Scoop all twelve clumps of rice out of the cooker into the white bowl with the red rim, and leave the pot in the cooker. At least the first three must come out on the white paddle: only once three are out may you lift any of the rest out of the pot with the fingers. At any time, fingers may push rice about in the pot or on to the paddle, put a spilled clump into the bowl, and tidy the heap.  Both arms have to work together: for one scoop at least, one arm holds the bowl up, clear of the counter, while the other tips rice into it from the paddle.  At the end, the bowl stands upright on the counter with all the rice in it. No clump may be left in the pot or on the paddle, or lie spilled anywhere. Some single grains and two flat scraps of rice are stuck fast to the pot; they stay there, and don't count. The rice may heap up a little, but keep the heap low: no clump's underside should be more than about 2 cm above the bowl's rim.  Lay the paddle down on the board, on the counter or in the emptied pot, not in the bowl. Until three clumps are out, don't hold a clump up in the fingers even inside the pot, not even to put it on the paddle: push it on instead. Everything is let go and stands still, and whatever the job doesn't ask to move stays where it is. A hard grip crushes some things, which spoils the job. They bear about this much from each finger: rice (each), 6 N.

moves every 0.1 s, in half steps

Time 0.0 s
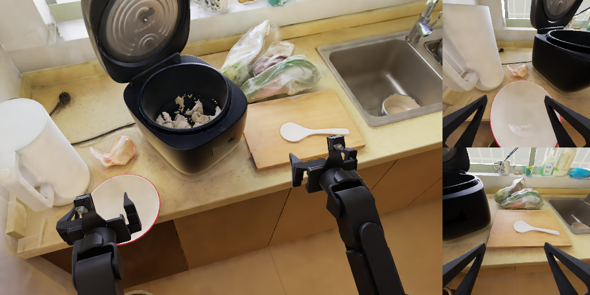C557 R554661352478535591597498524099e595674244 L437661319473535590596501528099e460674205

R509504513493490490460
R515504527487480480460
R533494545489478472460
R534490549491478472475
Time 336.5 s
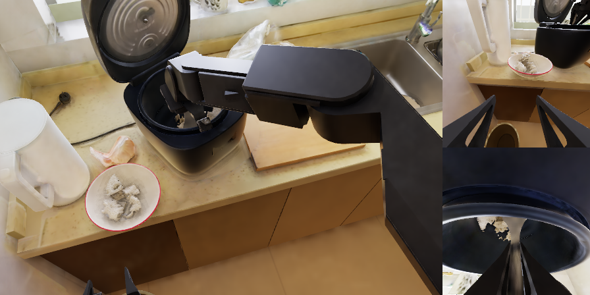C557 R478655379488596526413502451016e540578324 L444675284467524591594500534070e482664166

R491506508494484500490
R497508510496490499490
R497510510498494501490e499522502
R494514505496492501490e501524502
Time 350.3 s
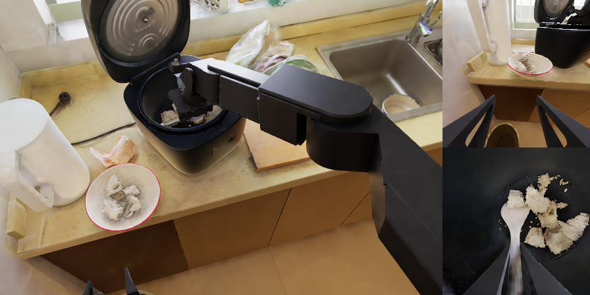C557 R477666378467594507580523556016e547593326 L444675284467524591594500534070e482664166

R513516506508492507490
R508516507508492507490
R505514510509494505490
R500500500500500500490
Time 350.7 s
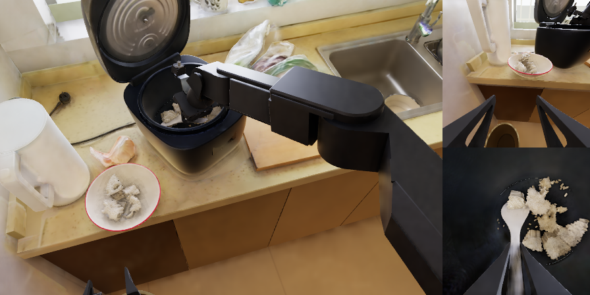C557 R478667379463593509575524561016e551594327 L444675284467524591594500534070e482664166

R500500500500500500490
hold
hold
hold
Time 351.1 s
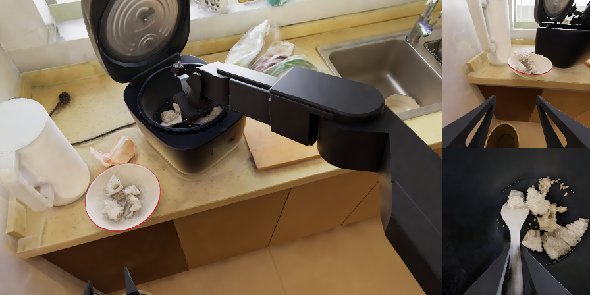C557 R478667379463593509575524561016e551594327 L444675284467524591594500534070e482664166

hold
R495496503
R492492506504500501490
R492490506
R490488507508498502490
R487484509510494501490
R500500500500500500490
R500500500500500500490
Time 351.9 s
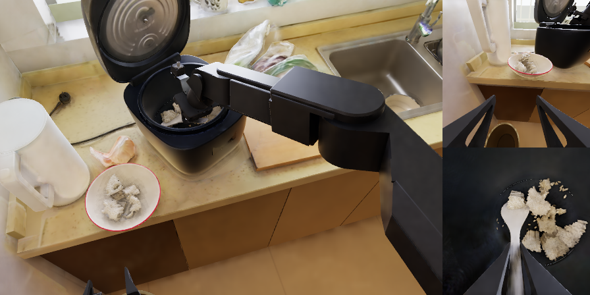C557 R478667379464593510574522563016e552594327 L444675284467524591594500534070e482664166

R498496501
R496496501
R498490501
R498484499
R499484502
R499488502
R499488504
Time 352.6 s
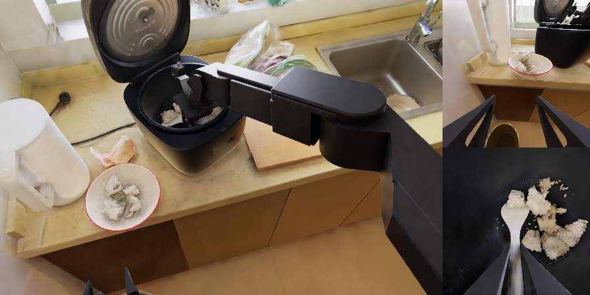C557 R478667379464593510574522563016e552594327 L444675284467524591594500534070e482664166

R499488504
R499488504
R499488504
R499488504
R500488506
R498488506
R499492504
R499494504
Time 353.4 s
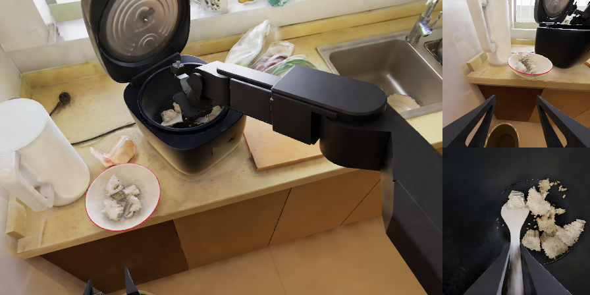C557 R478666379464593510574522563016e552594328 L444675284467524591594500534070e482664166

R499494504
R499496502
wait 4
R495496503
R493492504502500499490
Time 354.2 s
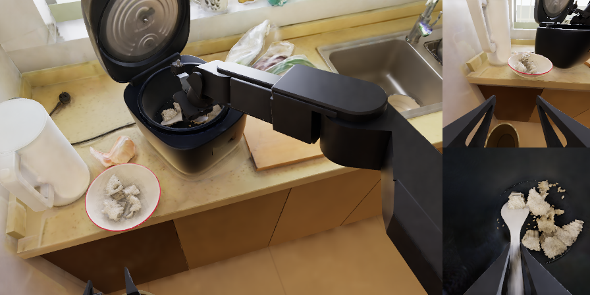C557 R478665379464593510574522563016e552593328 L444675284467524591594500534070e482664166

R489490503
R485488502505496497490
R480490498507494496490
R477496493506494495490
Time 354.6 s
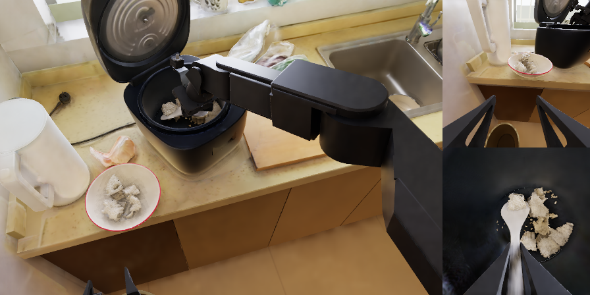C557 R478662382464593513574519564016e551591328 L444675284467524591594500534070e482664166

R476498489510492495490
R477498487514488494490
R480498484516484496490
R483498480515482498490
